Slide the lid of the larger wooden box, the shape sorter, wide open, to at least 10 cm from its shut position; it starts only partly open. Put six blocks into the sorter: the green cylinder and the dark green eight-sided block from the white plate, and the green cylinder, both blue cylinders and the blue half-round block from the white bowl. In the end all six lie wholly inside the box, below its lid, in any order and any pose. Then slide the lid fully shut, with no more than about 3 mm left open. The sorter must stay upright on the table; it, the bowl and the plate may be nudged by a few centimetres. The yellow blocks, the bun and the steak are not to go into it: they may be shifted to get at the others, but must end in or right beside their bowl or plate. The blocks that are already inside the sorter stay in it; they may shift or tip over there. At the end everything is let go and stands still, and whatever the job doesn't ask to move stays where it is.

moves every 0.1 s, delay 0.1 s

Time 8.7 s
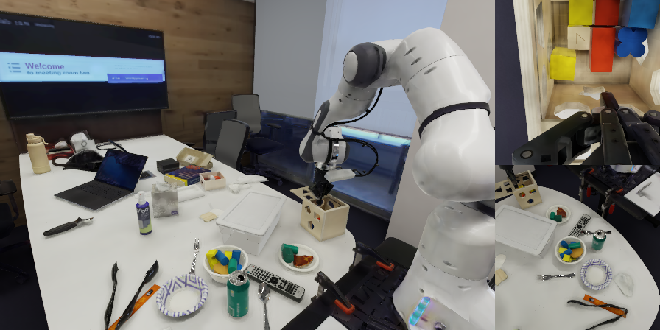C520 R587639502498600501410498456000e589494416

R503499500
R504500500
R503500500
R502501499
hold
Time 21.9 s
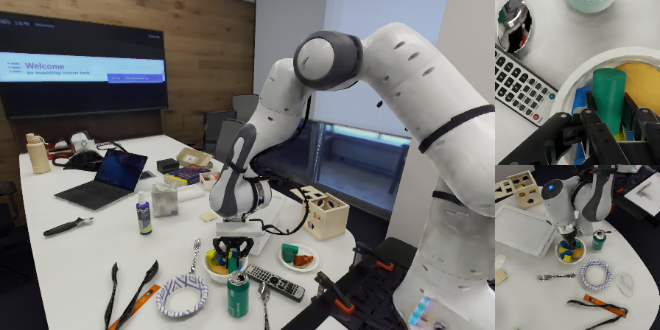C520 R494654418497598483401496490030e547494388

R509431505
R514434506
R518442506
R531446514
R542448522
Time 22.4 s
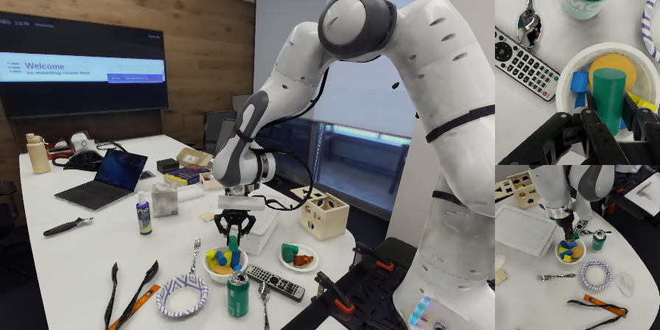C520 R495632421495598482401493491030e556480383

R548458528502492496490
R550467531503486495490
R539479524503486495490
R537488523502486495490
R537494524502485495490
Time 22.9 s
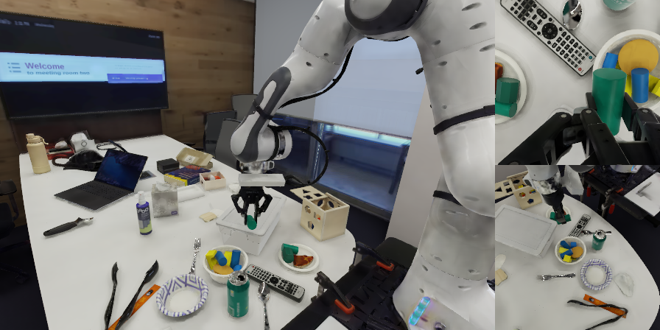C520 R509619430499599483402495482030e567471380

R541497528502484495490
R533498524502488495490
R535498525502489495490
R536498527502489495490
R540498530503488495490
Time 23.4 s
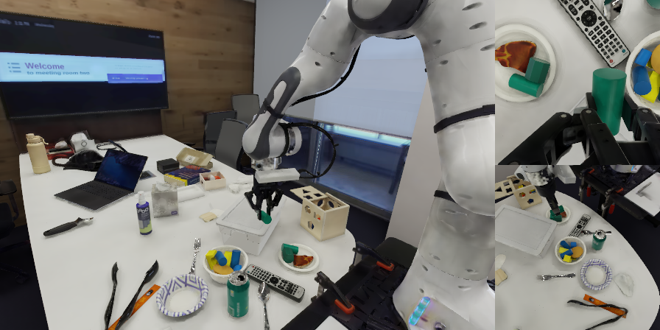C520 R521619437504599485406499467030e570470382

R533497526502491496490
R535497527502491496490
R536497528502490496490
R540498531503488496490
R533498526502490496490
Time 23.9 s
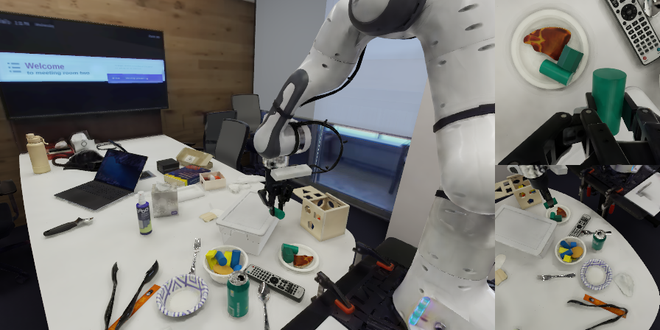C520 R533619446508599487410501457030e573470384

R534498527502490496490
R536499529503490496490
R540499533503488495490
R533499529503491496490
R533500530503490496490
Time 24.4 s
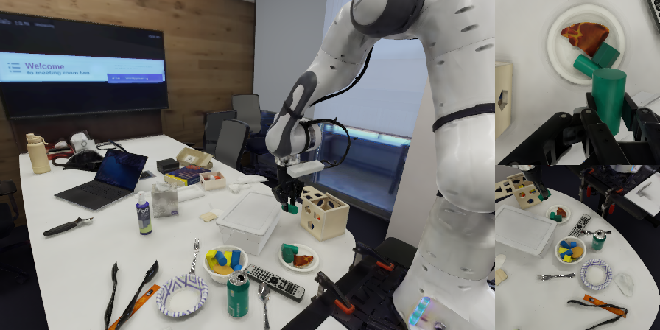C520 R546619454511599489416504447030e576470387

R534501533503489496490
R538501537504488496490
R531502534504490496490
R532503536504490496490
R533504538504489496490
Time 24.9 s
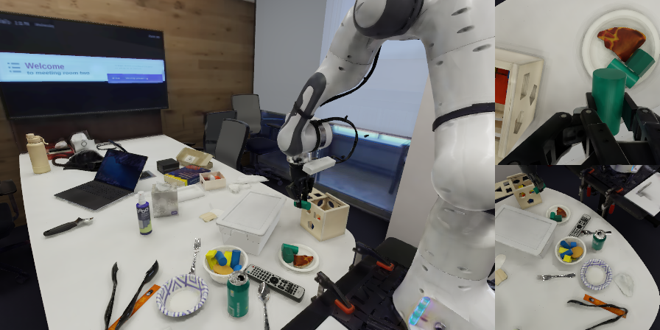C520 R559619461514599491422506438030e580470389

R536505542504488496490
R530505538504490496490
R532505539504490496490
R534505540504489495490
R538506543505488495490
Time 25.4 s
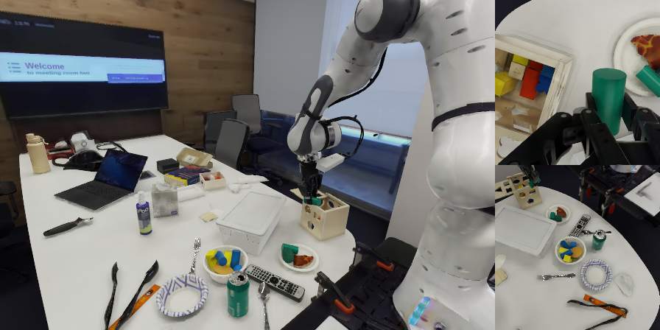C520 R570619469516598494429508430030e582471392

R531505538504490495490
R533506539504490495490
R534505541504489495490
R536505542504488495490
R532505539504490496490
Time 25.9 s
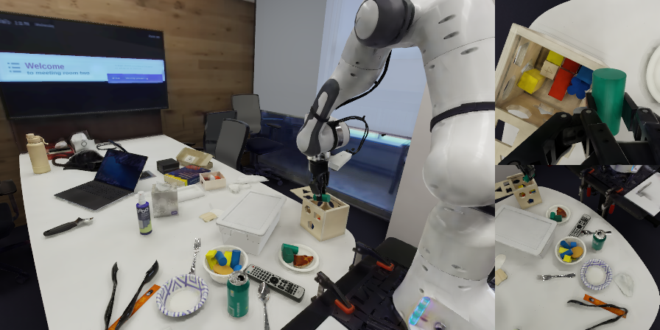C520 R582619477519598498438511422030e585473396

R529505536504491496490
R524505533504492496490
R521504530503492496490
R518504528503493496490
R516504527503494496490
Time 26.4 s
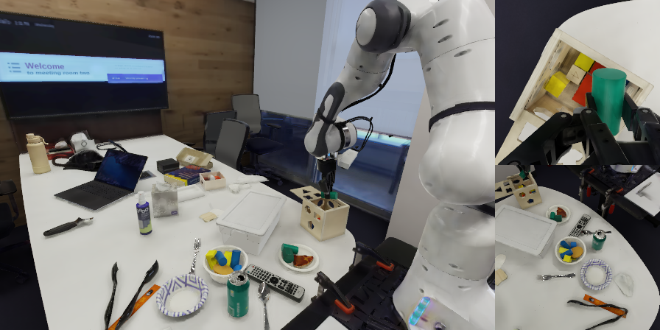C520 R591620484520598501445512418030e588475399

R514504525503495496490
R513504524503495496490
R512504523503495496490
R512503523503495496490
R512503522503495496490
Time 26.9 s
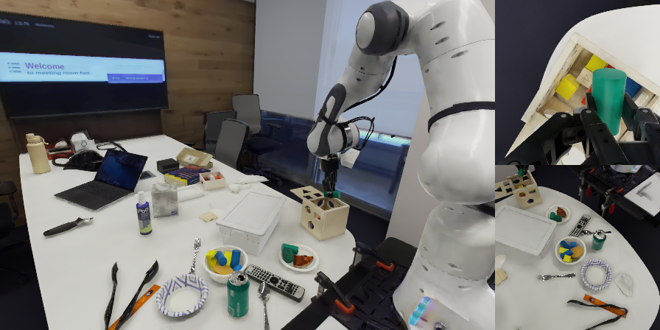C520 R595620487521598502448513416030e589476401

R510503521503496497490
R508503519503497497490
R506503518503498497490
R504503517503498497490
R504503517503498497490
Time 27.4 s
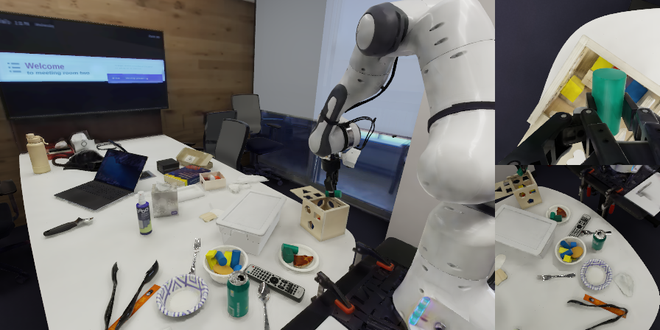C520 R596620488521598503449513415030e589477402

R504503516503498497490
R504503514503498497490
R503503510
R501502505
hold
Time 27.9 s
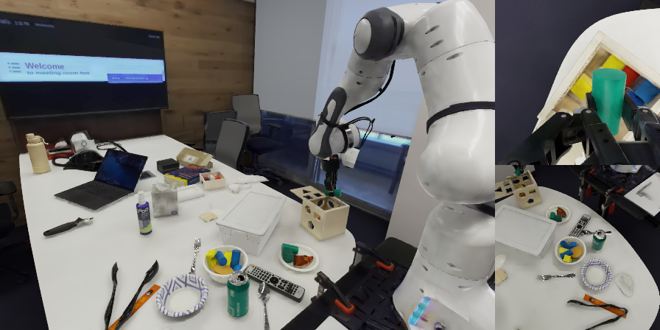C520 R598621492523597506453516413030e589478403

R499498499
R498498498
R498498498
R499498498
R500498498
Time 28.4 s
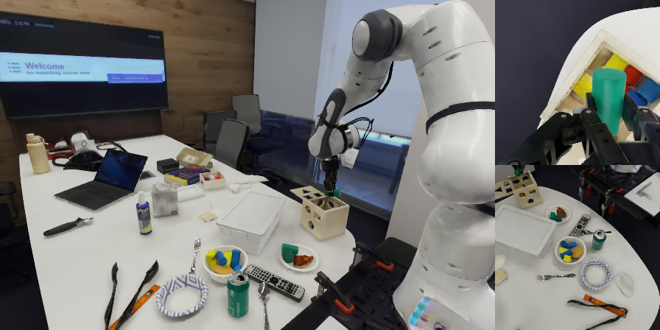C520 R597622493524597506452517414030e588479404

R500498498
R500498498
R500498498
R500498498
R500513497
R499528496
R499532497
R499541498
R499543500
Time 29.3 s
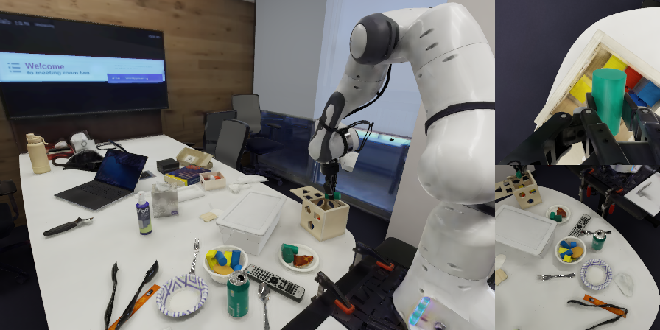C520 R598626492524597506452517414030e587481405

R498541503
R498533505
R497528507
R497524507
R496522507
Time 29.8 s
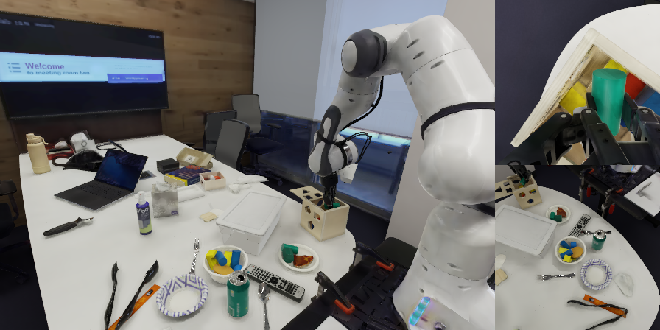C520 R598637490525597506452518414030e585487410

R496521506
R496520506
R496520506
R497519505
R497519505
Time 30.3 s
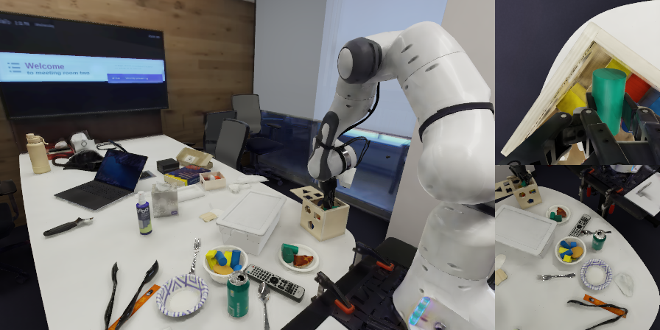C520 R598641491525597506453518414030e584491412

R497516505
R497513505
R496511505
R496509505
R496508504
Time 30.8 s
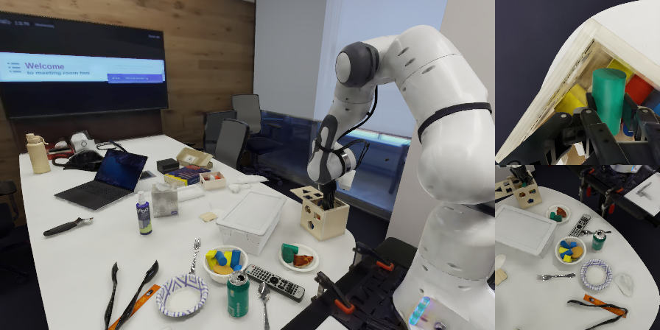C520 R598644491525597506453518414030e584493413

R497508503
R499506502
R500504502
hold
hold
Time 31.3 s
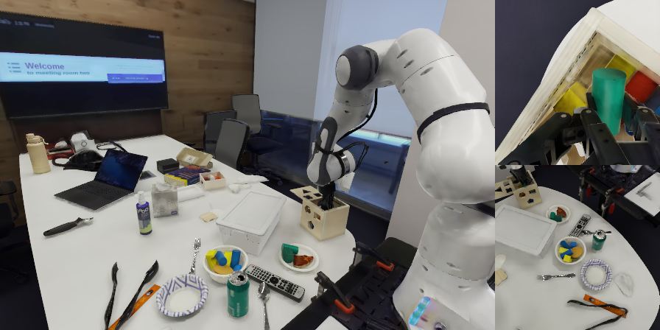C520 R597646492524597506452517414030e585494415

hold
R499499498
R500499498
R500499498
R500499498
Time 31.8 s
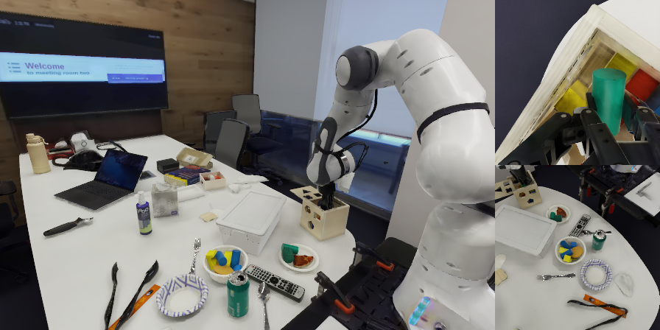C520 R597646492524597506451517414030e585495415

R500499498
R500499498
R500499498
R500499498499500500514
R500499498499500500508
R500499498499500500508
R500499498
R500499498
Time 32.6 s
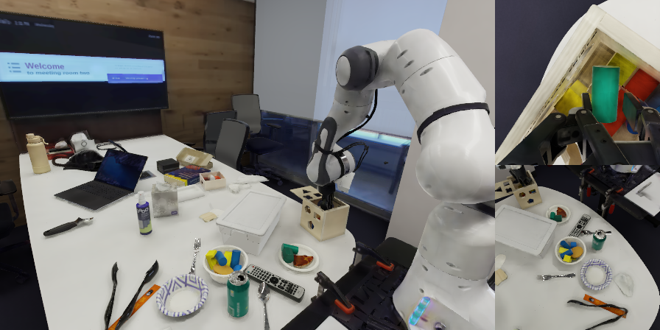C520 R597646492523597506451517414037e585495415

R501499498
R501499498
R501499498
R500498499
R500498499
hold
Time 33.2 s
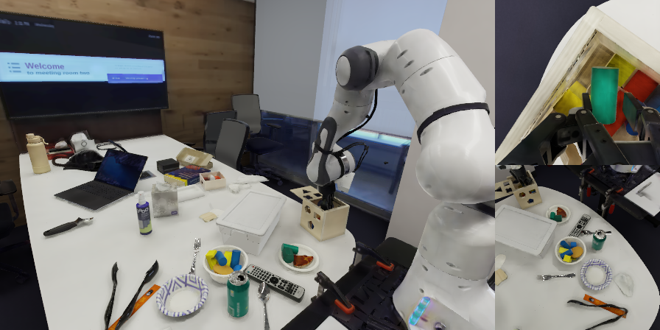C520 R597646492524597506451517414037e585495415

hold
hold
hold
hold
hold
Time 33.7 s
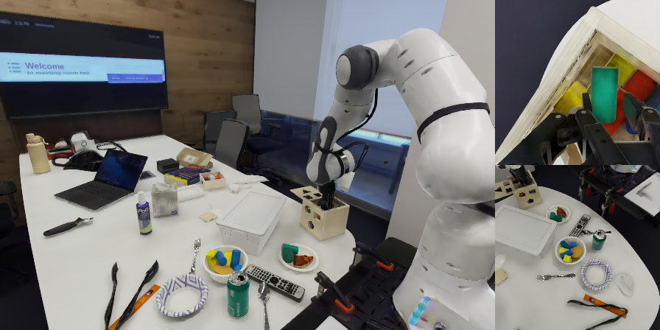C520 R597646492524597505451517414037e585494414

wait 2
R499479499
R498457499
R497438498
R496427496
R494438490
R492454485
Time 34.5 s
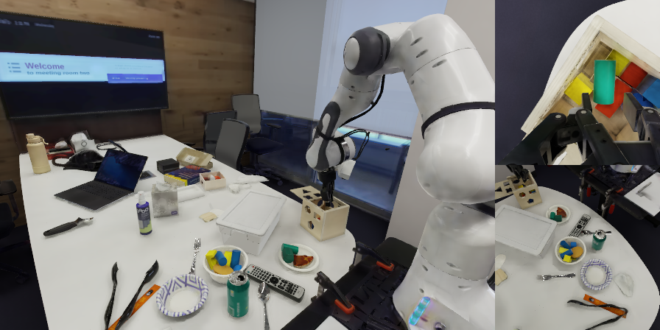C520 R596631493523597505451516415037e587485409

R489474480501506500500
R487488477502513502500
R481497473503519503500
R476501469503523504500
R479501475504519503500
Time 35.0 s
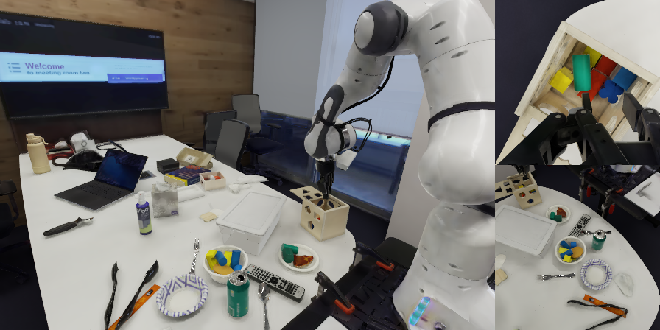C520 R589621485520598503442514420037e587476400

R476501475504520503500
R474501475505521504500
R479500481506519503500
R477501479506520503500
R475501477506521504500
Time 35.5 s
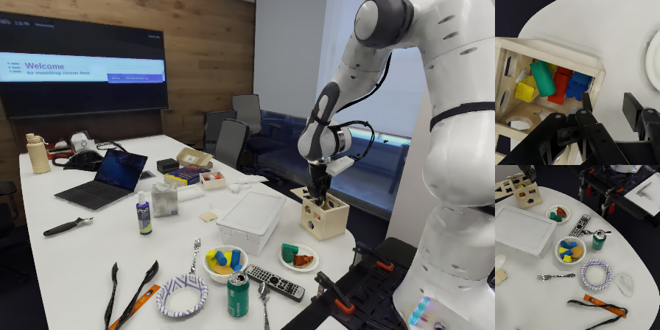C520 R579622474516599500425512434037e584473395

R479500481506518503500
R477500479506520504500
R475500477506522504500
R479500482506519504500
R476500479506520504500
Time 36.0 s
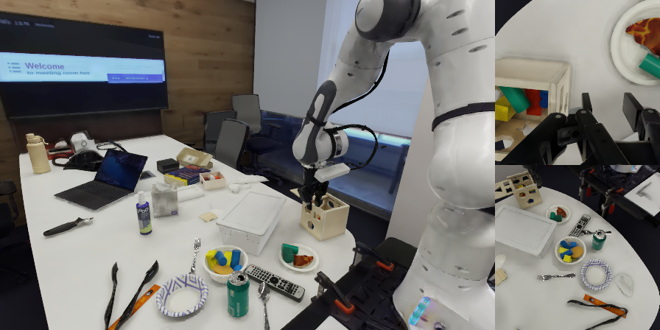C520 R569623464511599499412510453037e582471391

R474501478506521505500
R478500482505519504500
R476502481505520504500
R474503480506523505500
R473506480506525506500
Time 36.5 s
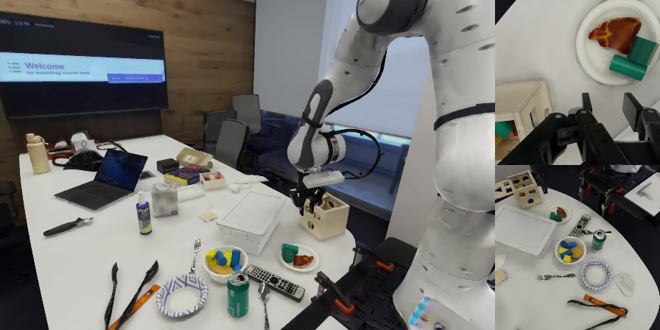C520 R561624454507600500404506473037e579469387

R473509479506525506500
R474518480505519504500
R476524482504512503500
R478529485504507501500
R483528492503505500500
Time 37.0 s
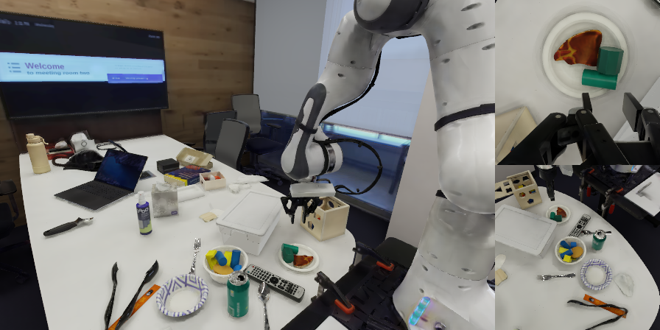C520 R551628444501600502400501493037e576469385

R487529497503505500500
R489528501503504500500
R491526504503504500500
R491524506503504500500
R491522508503504500500
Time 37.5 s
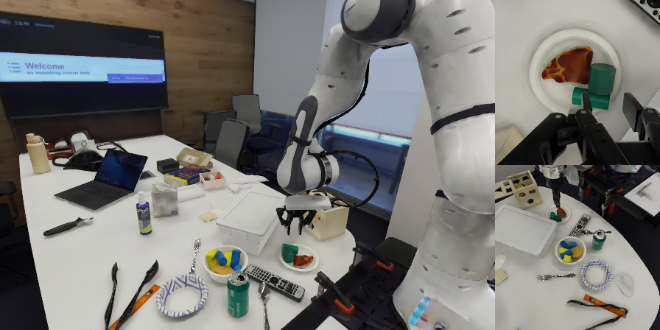C520 R548635438502600502400502494037e570473387

R491520509503503501500
R491518509503503501500
R492518509503503501500
R492517509503504501500
R493516510503504501500
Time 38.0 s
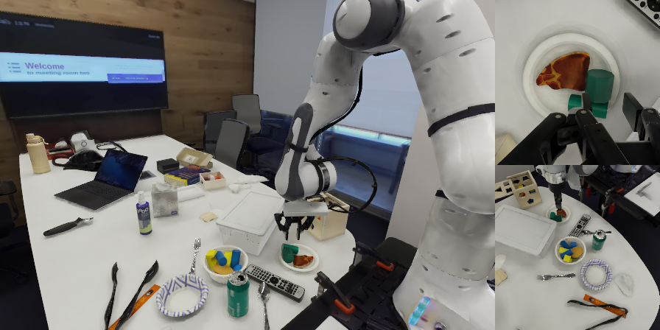C520 R546640437502600503400502494037e568476389

R494513511503504501500
R495511511503503501500
R495509511502503501500
R495508511502503501500
R495507511502503501500
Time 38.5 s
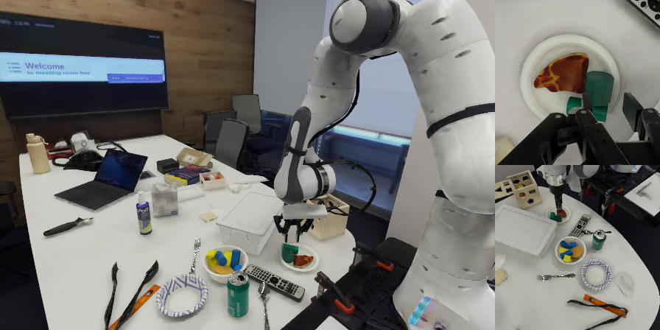C520 R546641437502600503400502494037e566478391

R497507510502503501500
R498506507
R499504503
hold
hold
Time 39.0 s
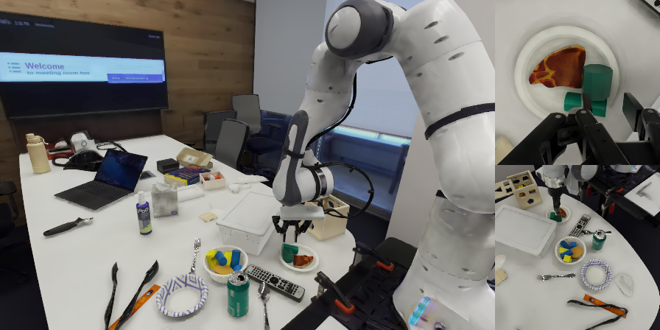C520 R545644440501600505400501498037e566480393

R500498499
R500497499
R501497499
R501497499
R501498499
R501498499
R501498499
R501498499
R501512500500500500521
R502525500500500500521
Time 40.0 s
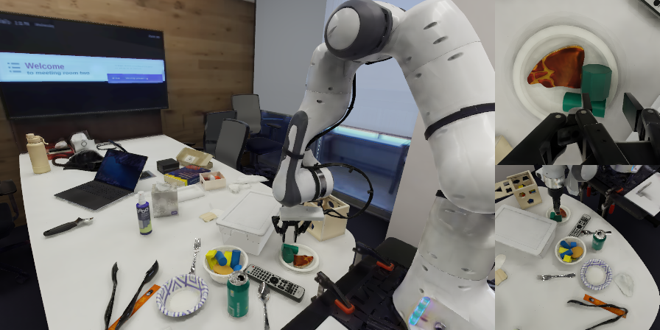C520 R544644440501600505400501497039e565481393

R502534500500500499518
R502534500500499499509
R500535502
R498532504
R498529505
